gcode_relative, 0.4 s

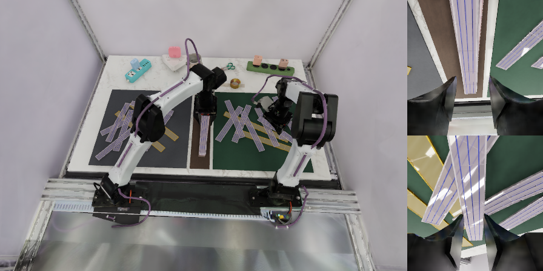R 302 -368 25, -2 1 -100, 73 -68 -2, 27. L 313 -33 77, 3 -3 -100, -7 -100 3, 44. Camera -199 -35 866, 49 1 -87, 1 -100 -1

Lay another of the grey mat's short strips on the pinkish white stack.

T1 G91 G1 X0.3 Y23.1 Z52.9 A-0.1 B-0.3 C-4.4 S20.9
T2 G91 G1 X29.9 Y93.4 Z1.4 A0.1 B0.4 C-1.7 S45.5
